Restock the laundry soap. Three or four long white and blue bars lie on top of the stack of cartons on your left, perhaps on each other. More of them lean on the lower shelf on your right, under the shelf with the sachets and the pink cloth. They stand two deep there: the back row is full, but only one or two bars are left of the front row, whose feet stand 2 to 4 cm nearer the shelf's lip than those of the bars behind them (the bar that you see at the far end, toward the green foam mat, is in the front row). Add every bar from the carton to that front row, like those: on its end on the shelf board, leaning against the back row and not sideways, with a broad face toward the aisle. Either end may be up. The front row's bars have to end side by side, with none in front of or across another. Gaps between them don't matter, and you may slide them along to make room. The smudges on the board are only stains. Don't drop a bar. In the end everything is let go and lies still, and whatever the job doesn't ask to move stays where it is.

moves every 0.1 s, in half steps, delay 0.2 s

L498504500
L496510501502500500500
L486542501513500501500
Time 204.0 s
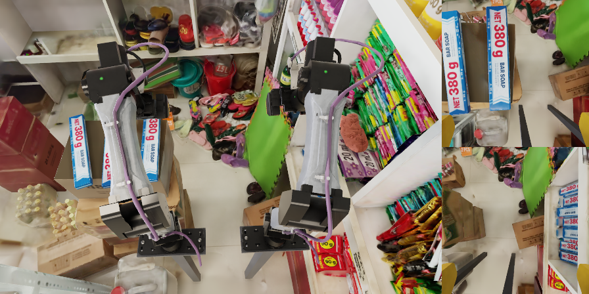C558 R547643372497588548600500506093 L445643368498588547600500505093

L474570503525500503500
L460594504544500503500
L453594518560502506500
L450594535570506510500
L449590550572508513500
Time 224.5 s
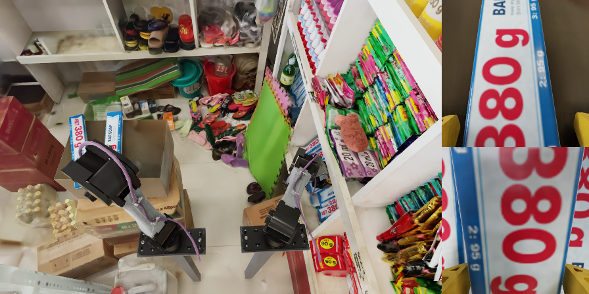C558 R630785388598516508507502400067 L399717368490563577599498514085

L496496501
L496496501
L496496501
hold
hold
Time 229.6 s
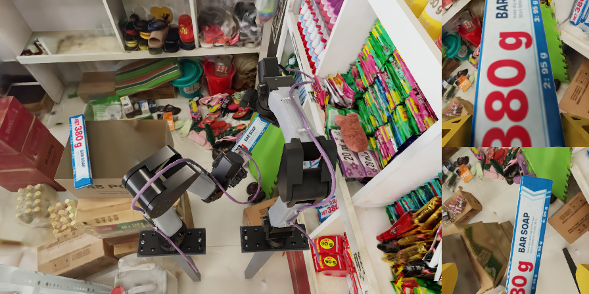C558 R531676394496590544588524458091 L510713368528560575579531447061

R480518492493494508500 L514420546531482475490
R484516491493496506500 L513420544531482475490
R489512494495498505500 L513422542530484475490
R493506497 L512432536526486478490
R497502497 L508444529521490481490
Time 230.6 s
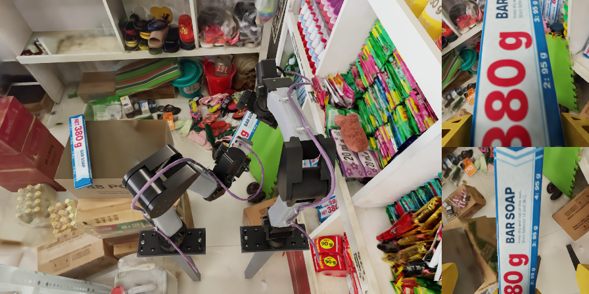C558 R528678393492591541588527460091 L512703375526545585586529459061

hold
hold
R500504498500500498495
R500508498500500498495
R491532498503500497500
R484552499507500496500
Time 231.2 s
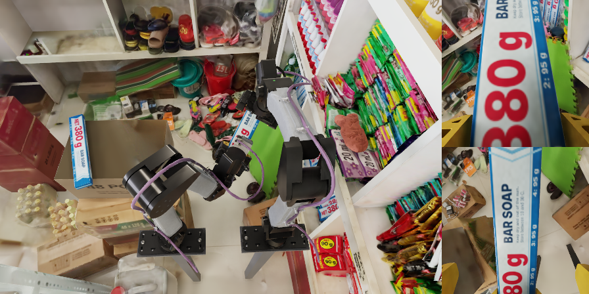C558 R528679393491591541588526460087 L512703375526545586587528459061

R476572503512500498500
R472570514520502496500
R479552527523504495500 L500504498
R485538536524506497500 L500504498
R495518542522508497500 L500504498
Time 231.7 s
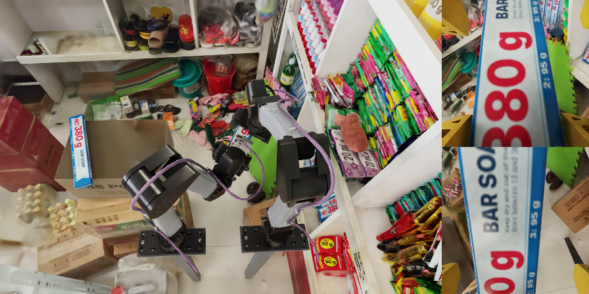C558 R522697387491592537589524462087 L512702375526544586587528459061

R500512537518508496500 L500504498
R504500530513506495500 L500504498
R505494523511504496500 L500504498
R508492519509504496500 L500504498
R509494514509504496500
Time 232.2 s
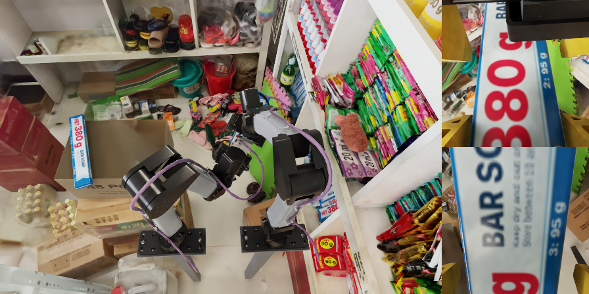C558 R520701390491590543588527462087 L512702375526544586587528459061

R509496512507504494500
R511496512507504494500
R509492512505502495500
R506494509
R503496505
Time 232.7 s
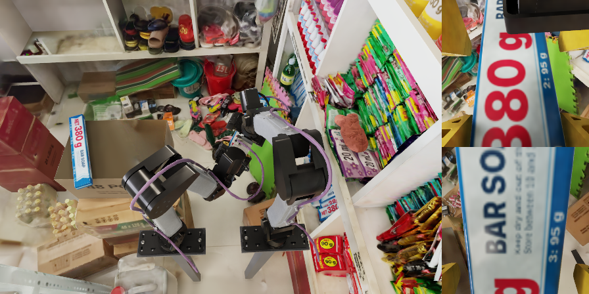C558 R521700391493589545588527461087 L512703375526545586587528459061

R501496506
R499496504
R499496504
R499496504
R499496504
